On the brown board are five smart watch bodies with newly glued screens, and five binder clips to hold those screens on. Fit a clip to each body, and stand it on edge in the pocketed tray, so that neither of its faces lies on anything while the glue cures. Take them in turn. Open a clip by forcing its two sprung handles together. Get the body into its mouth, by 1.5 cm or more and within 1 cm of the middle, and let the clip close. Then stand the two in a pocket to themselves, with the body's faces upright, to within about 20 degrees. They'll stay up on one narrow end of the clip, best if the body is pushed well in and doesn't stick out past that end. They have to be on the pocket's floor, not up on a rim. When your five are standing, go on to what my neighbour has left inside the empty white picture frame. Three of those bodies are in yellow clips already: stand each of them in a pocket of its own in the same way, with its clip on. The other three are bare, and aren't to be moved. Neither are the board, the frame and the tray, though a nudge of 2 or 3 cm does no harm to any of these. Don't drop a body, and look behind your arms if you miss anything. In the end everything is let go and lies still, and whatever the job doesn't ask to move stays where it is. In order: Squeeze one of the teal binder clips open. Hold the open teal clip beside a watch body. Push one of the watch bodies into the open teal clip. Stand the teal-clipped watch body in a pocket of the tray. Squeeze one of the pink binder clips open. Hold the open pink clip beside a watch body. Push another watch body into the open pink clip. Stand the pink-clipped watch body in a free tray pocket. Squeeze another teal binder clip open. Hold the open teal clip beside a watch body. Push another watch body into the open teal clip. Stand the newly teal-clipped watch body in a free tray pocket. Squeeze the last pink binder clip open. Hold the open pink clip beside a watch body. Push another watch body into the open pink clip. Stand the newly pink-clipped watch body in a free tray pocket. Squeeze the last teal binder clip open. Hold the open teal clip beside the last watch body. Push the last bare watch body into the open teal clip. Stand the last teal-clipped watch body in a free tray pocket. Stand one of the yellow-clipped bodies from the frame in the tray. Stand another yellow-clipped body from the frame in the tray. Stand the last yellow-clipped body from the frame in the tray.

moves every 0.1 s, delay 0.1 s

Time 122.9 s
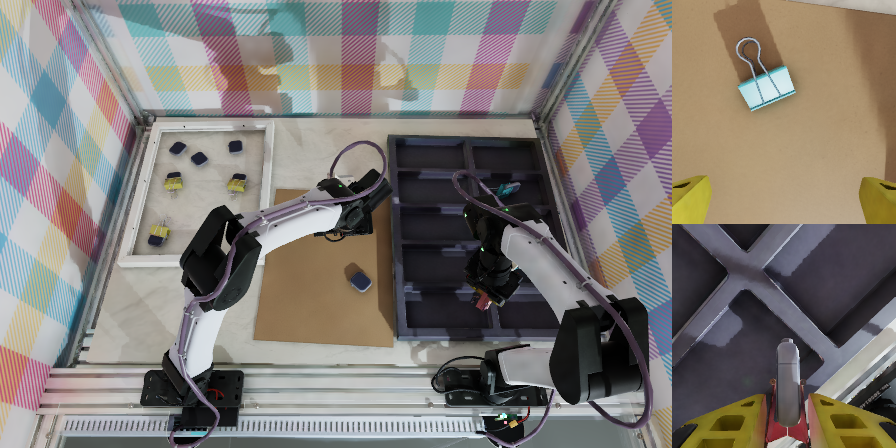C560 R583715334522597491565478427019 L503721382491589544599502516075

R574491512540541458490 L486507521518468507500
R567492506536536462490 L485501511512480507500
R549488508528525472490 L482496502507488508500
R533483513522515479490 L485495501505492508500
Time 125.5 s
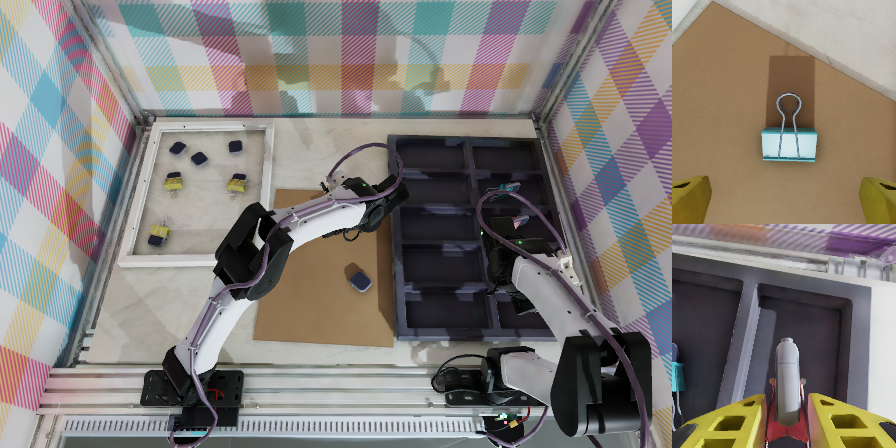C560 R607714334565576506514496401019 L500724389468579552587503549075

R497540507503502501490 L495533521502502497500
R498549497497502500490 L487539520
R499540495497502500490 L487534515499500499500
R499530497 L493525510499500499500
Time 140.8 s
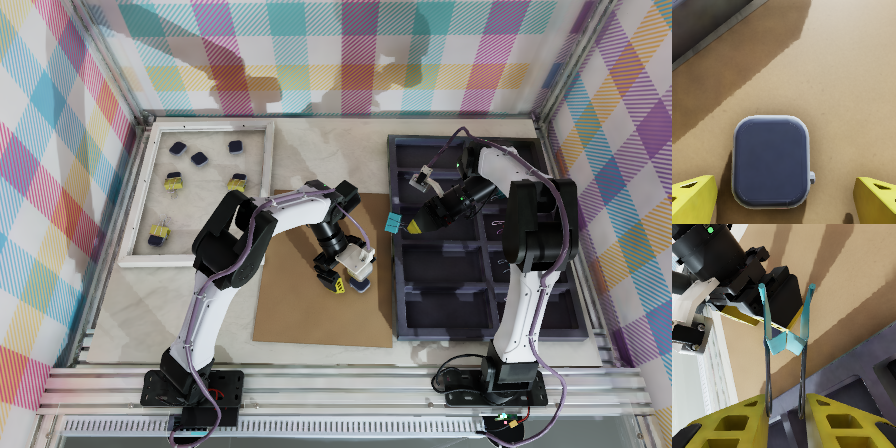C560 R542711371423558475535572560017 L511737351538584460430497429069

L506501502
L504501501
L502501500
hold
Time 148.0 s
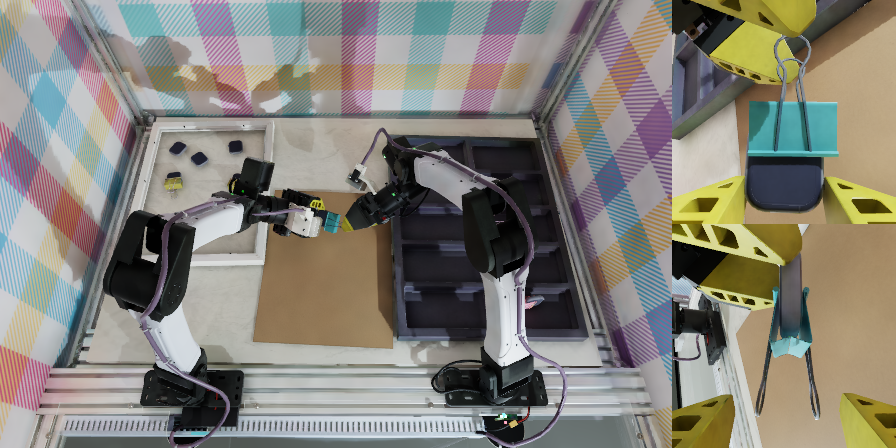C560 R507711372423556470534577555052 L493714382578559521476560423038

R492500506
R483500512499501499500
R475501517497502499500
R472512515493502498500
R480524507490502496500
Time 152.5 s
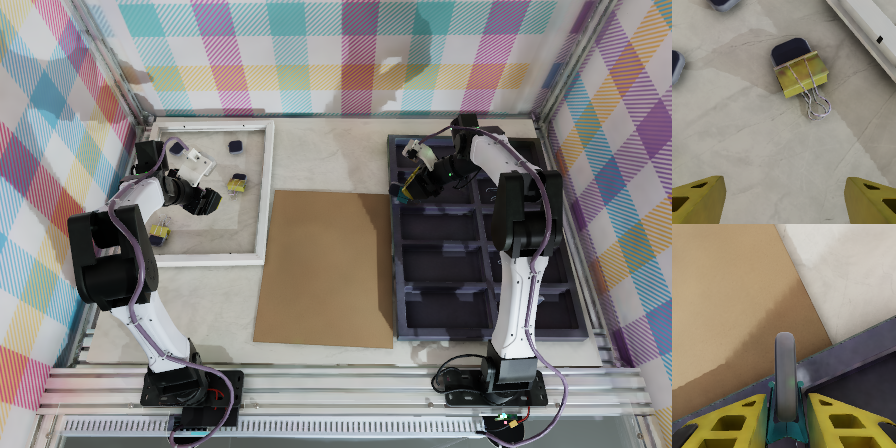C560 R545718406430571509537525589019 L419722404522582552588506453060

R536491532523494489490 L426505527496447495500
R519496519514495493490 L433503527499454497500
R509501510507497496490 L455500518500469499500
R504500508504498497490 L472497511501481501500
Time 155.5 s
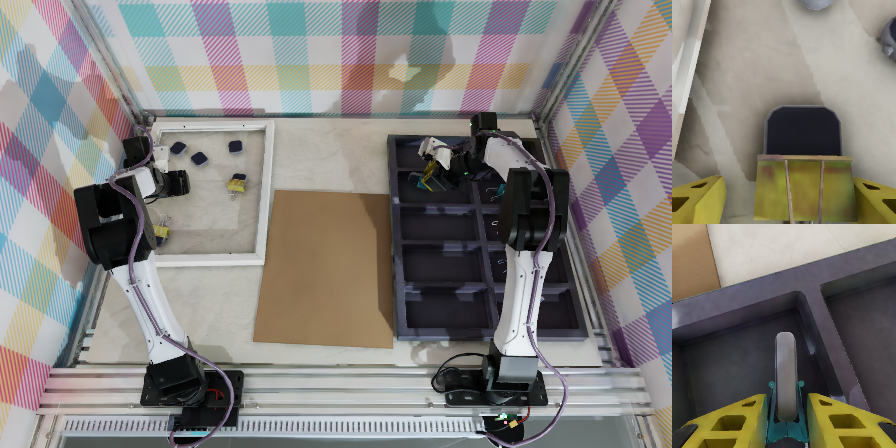C560 R557726418438574525533496594019 L390739421491585552599500516060

R497509491497499501490 L507501501
R497509491497499501490 L507501501
R497509492497499501490 L506501501
R497505495 L504501500
R498503497
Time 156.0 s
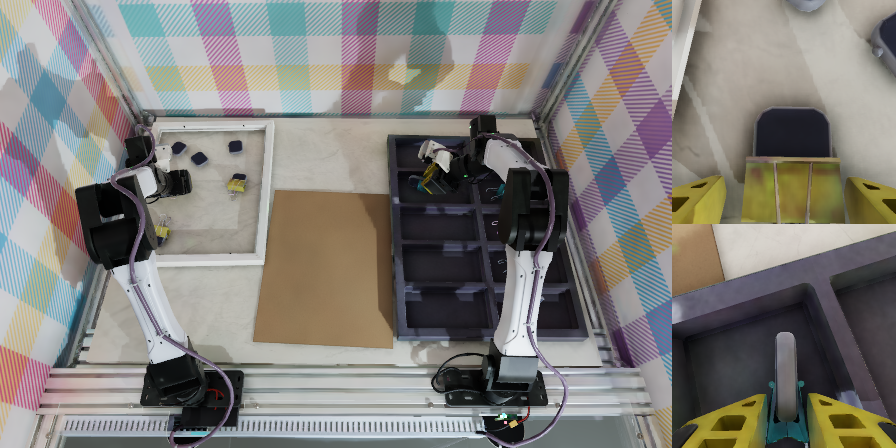C560 R557728416438575523533498594019 L392739421492585552599500516060

R498502497
R498502497
R498502497
R498502497
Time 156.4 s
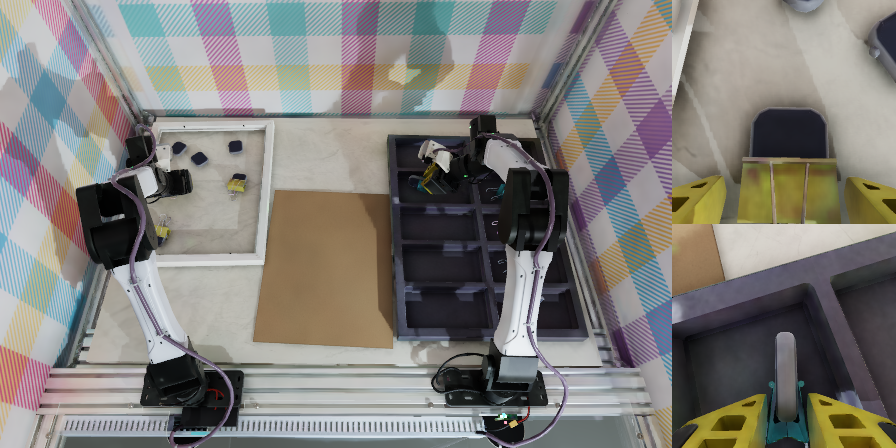C560 R556728416438575523532498595019 L392739421492585552599499516060

R498502497
R498502497
R498502497
R498502497
R498502497
R498502497
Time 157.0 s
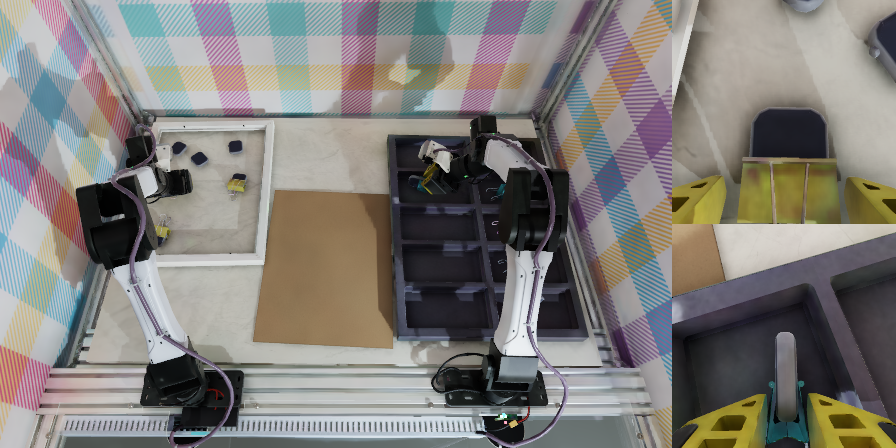C560 R557728416437574523532498595019 L392739421492585552599499516060

R498502498499500500538
R498502498499500500538
R499500500499500499525
R503495504
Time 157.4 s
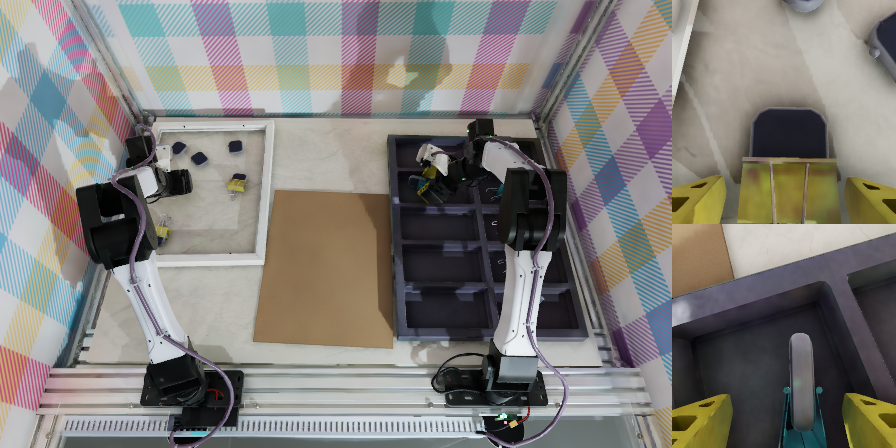C560 R555730415436574521531500595055 L392739421492585552599499516060

R503495505
R503495505
R506480504
R509464503
R503450501506498499500 L500501499500500500490
R497442498510494500500 L500501499500500500490
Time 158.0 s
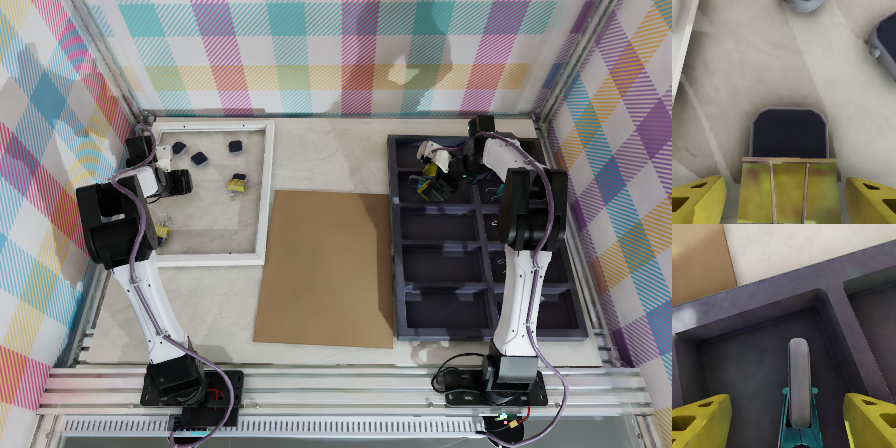C560 R555727415436574520531501595056 L392739421492585552599499516058

R470445495520485501500 L500501499500500500488
R444444497531477504500 L500500499500500500492
R422448497540470506500 L501501499500500500490
R414455497544468508500 L501501499500500500494
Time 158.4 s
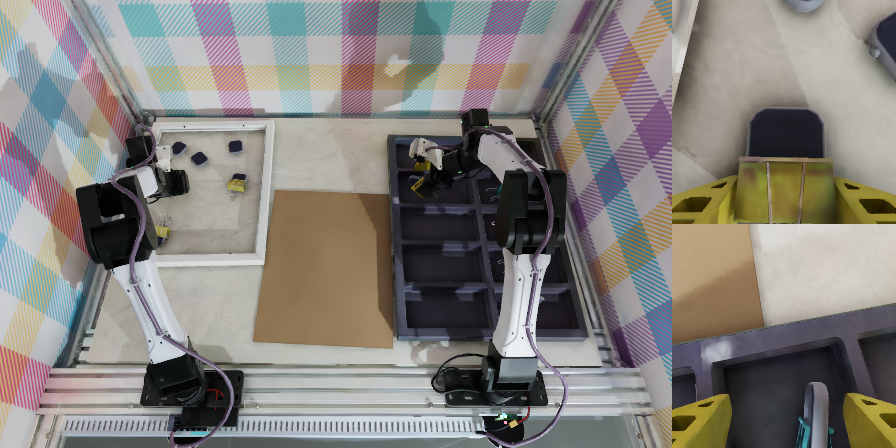C560 R545720412433572518517491598056 L392739421492585552599499516043

R419459502546469510500 L500501499500500500488
R424457507548470512500 L500501499500500500489
R424453510550471514500 L500484501501500501489
R422454508550470515500 L499469504503500501490
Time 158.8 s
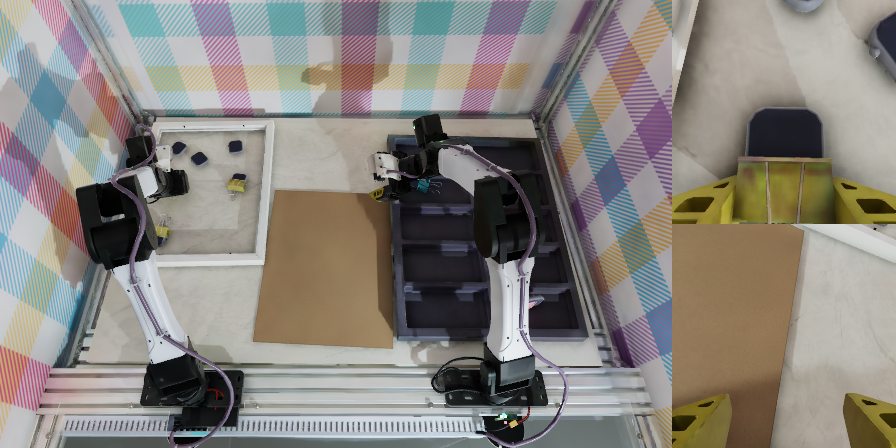C560 R518716408421560516486458590056 L392739421492585552599499516041

R420461505548470516500 L508451500501503499490
R419468505546470516500 L516434497499507498490
R425473508541475515500 L542431494500517494490
R432474509537479515500 L566435492503528489490
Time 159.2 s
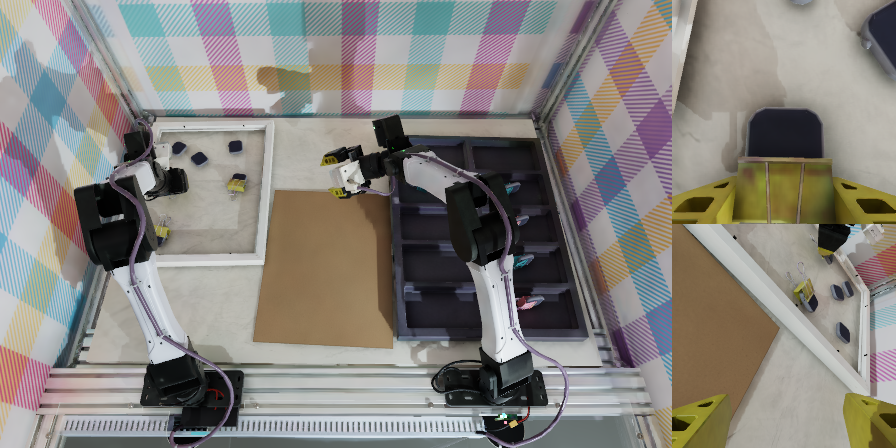C560 R491711407410543508469425559056 L393734419494588548599499515041

R446477510527487512500 L587449487503536485490
R456482511520493509500 L595462482501539482490
R476484511513498506500 L596468478501539481490
R489484511510501505500 L595468475501539479490
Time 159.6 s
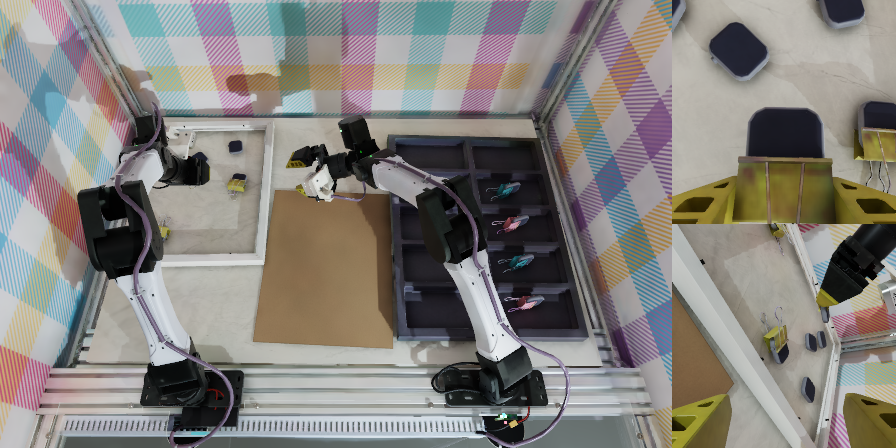C560 R473711406406535501468413538056 L416724418519587546598486486041

R498483512508502504500 L595464475503538478490
R500482514508503504500 L595460475504538477490
R501483513507502503500 L588458478506534477490
R501483513507502503500 L579457481506531478490
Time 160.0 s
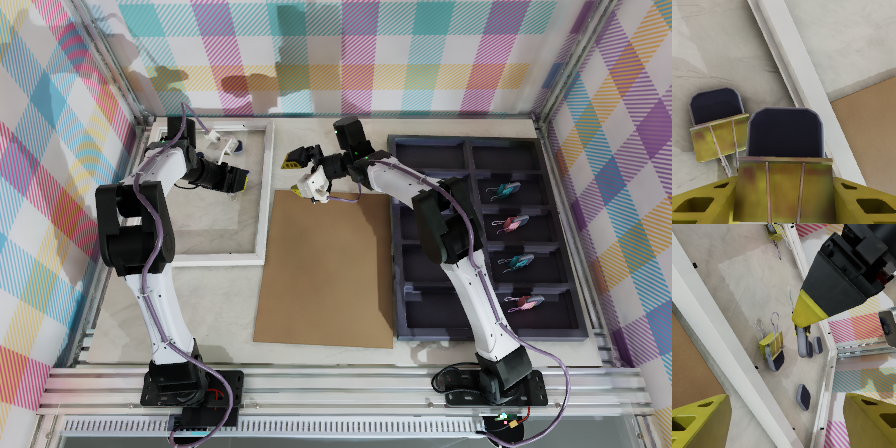C560 R471711406406533501469412535056 L443722411548582531584468455041

R501485511506502503500 L553463487506522483490
R500490508505502502500 L530469492505514488490
R502495506503502500500 L514477494503508491490
R502497504 L508481495502505493490
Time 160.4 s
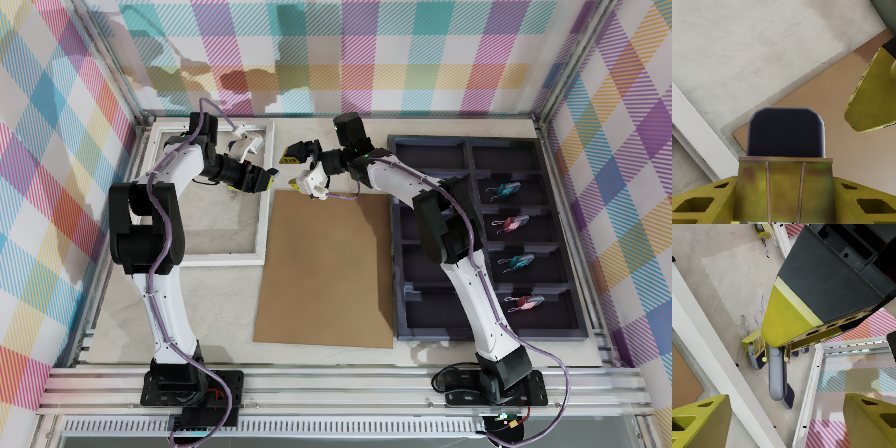C560 R471708408405531502471409531056 L459716408563574523569461440041

R502498503 L507481496502504494490
R502498503 L506481497502504495490
R502498502 L505483498503503495490
R501497501 L504485499503502496490
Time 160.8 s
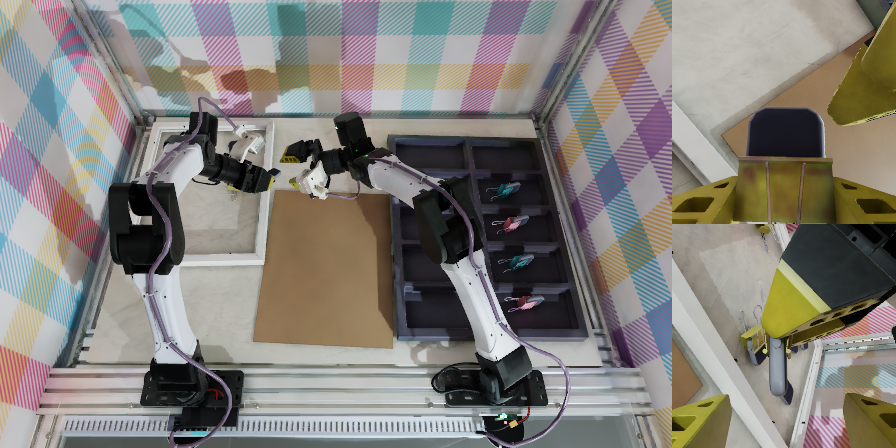C560 R471708409405531504471409531056 L460715407565573522567458438041

R500497500 L502490498502501498490
R500498499 L500492499
R500498498 L499493499
R500499498 L499494500
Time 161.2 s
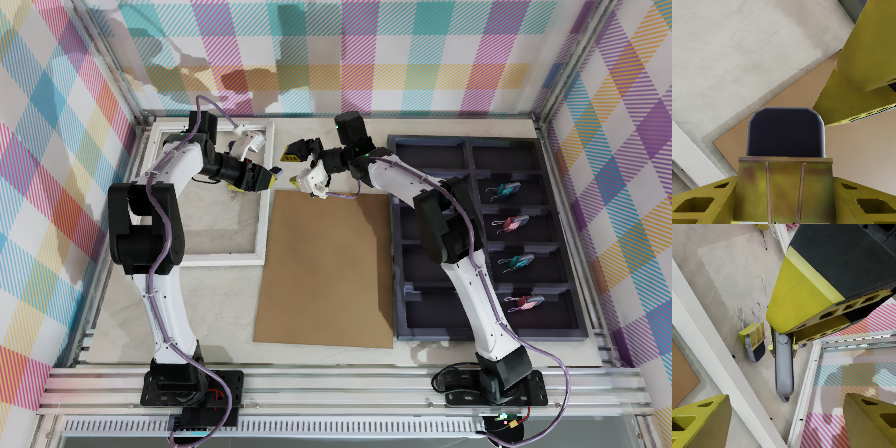C560 R471708409405531505471409530056 L461713407568570521564457437041

R500499498 L499496500
R500499498
R500499498 L499502500
R500499498 L499503500
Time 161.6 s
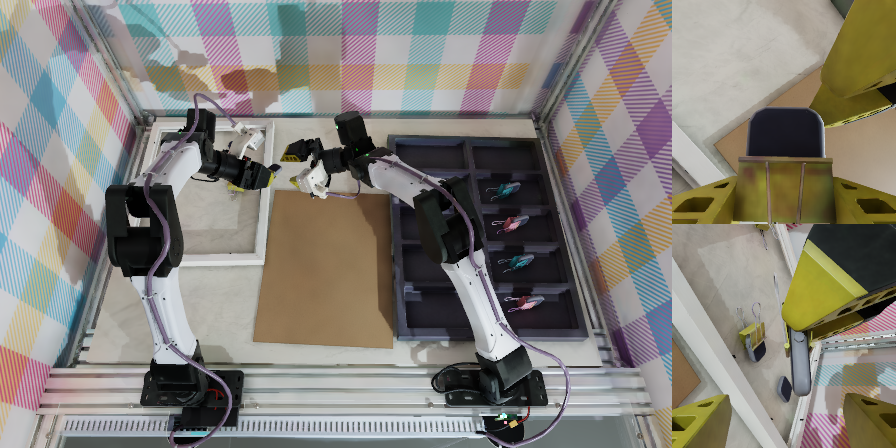C560 R471708409405531505471409530056 L461711407568570522564458436041

R500499498 L499503500
R500498499 L500503500
R500498499 L500503499
R500498499 L499503500
R500498499 L500503500
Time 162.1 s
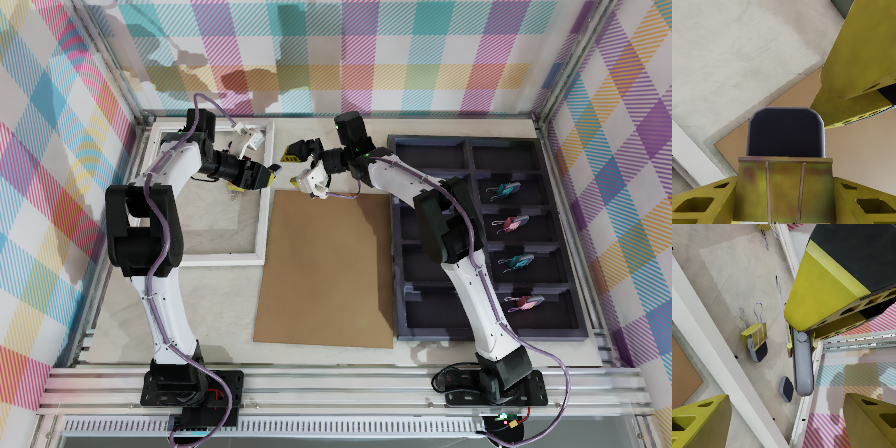C560 R471708409405532504471409531056 L461711407568570522564458436041

R500498499 L500503499
R500498499 L500502500
R493495500503499499500 L500502500
R485492502505499497500 L500502500
R481493504506499497500 L500502500
R477502502504499497500 L500502500
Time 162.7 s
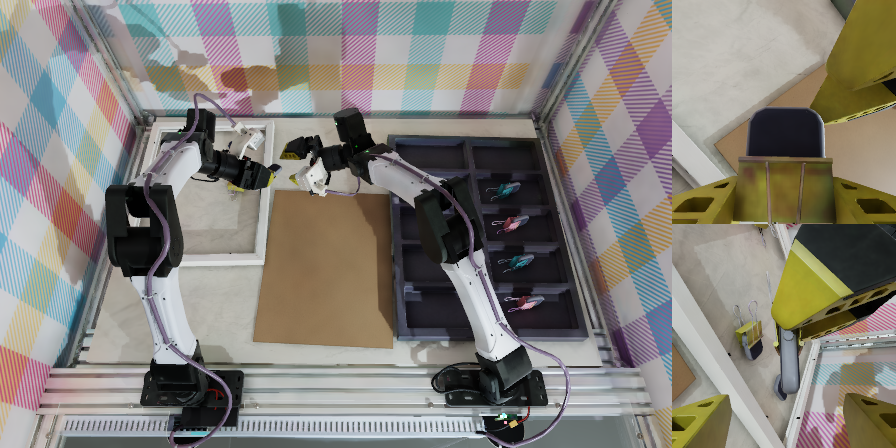C560 R470703410405532506471408527056 L461711407568570522564458436041

R483524497499499496500 L500502500
R490539497495500495500 L500502500
R496542499493501494500 L500502500
R498538501494501495500 L500502500
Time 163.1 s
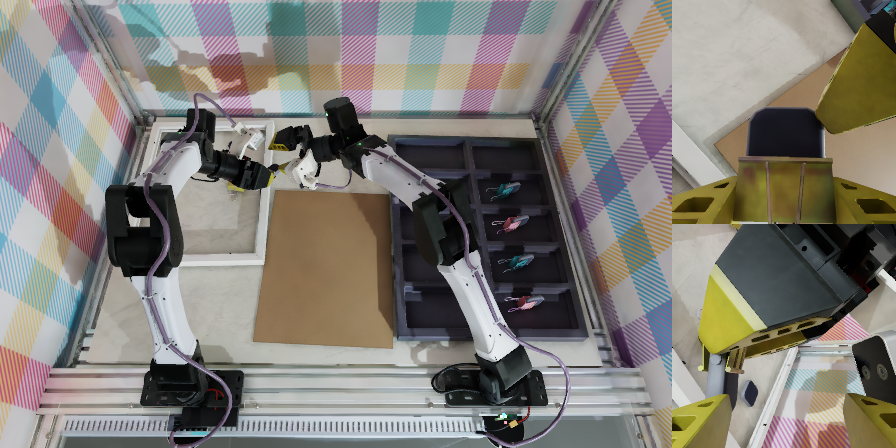C560 R466697410405531506471407521056 L461711407568570522565458436041

R498537501494501495500
R498536501495501496500
R498535500495501496500
R499532500495501496500 L502499500
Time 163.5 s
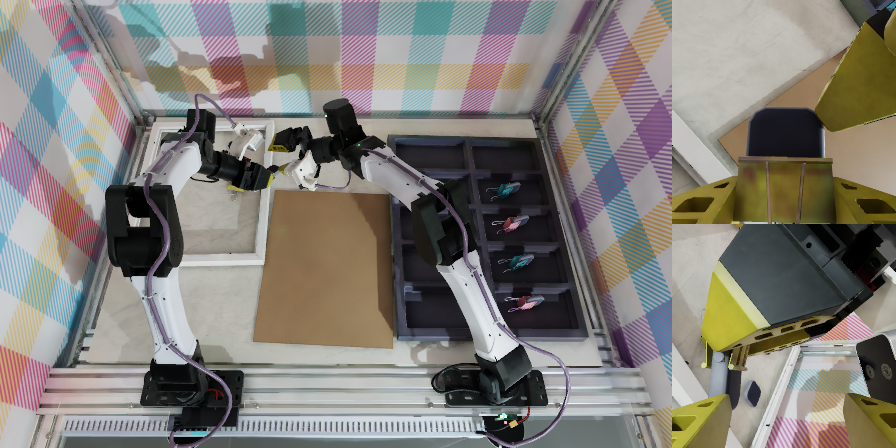C560 R465699410405531506471407521056 L460712407566572522566459437041

R501528500495501496500 L504496501501501497490
R502524500495501496500 L505494501501502496490
R503520501496501496500 L506492502502502495490
R503518501496501496500 L506490502502502495490
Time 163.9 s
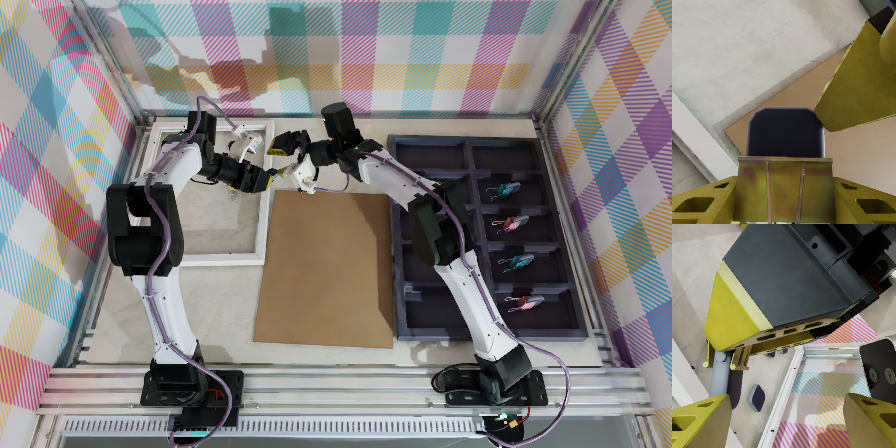C560 R464702410405531505471407521056 L459715406564574522568460438041

R503516501496502496500 L506489502502502495490
R504516500496502496500 L507489502502502495490
R504516500496502496500 L506489502502502495490
R504516501496502496500 L505489502503502496490
